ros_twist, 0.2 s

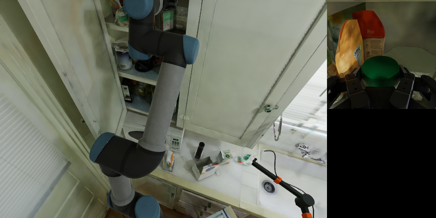R 291 526 1063, 58 76 -30, 80 -60 0, 61. Camera -5 -200 1322, 25 60 -76, 93 -37 1

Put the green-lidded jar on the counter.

twist: {linear: {x: 0.000, y: -0.002, z: 0.021}, angular: {x: 0.00, y: 0.00, z: 0.00}}
gripper: {position: 0.021}
